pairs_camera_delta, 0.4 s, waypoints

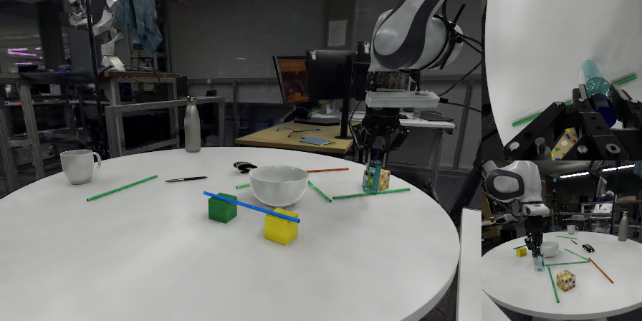R 337 2 747, -1 97 25, -99 -5 16, 30. Camera 303, 0 -97 -25

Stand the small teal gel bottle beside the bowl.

position x=+7 y=-21 z=-8 rotation rx=+0.2 ry=+0.3 rz=-0.8 grip=-30
